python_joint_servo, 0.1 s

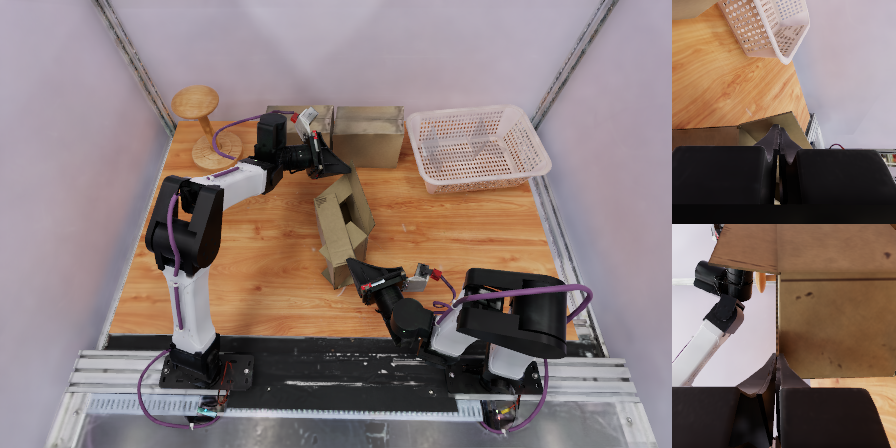R joints 72 101 13 85 50 92, 211 -10 137, 93 37 -4, -3 -2 -100, 2. L joints -17 119 80 17 52 -45, 448 10 173, 31 -92 -23, -36 -33 87, 0. Camera -117 14 859, 51 2 -86, 2 -100 -2
right.servo_j([1.255, 1.760, 0.225, 1.483, 0.873, 1.600])
right.gripper.move(0.002)
left.servo_j([-0.303, 2.081, 1.397, 0.299, 0.908, -0.792])
left.gripper.move(0.000)

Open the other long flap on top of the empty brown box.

right.servo_j([1.272, 1.568, 0.267, 1.178, 0.904, 1.235])
right.gripper.move(0.000)
left.servo_j([-0.267, 2.133, 1.493, 0.211, 0.941, -0.763])
